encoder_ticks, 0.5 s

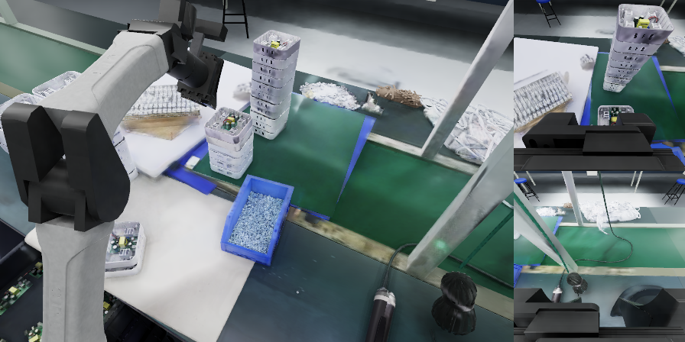R joints 1 73 72 -40 -1 0, 343 -274 229, 75 2 -66, 2 -100 -1, 74. L joints 17 128 130 -47 10 10, 547 423 185, 71 3 -71, 5 -100 0, 22. Camera 82 59 585, 61 31 -73, 47 -88 2
2056,2880,2866,1591,2040,2049,74,2243,3507,3522,1514,2164,2161,22

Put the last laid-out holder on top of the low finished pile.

2056,2880,2866,1591,2040,2049,74,2264,3358,3358,1516,2184,2180,21
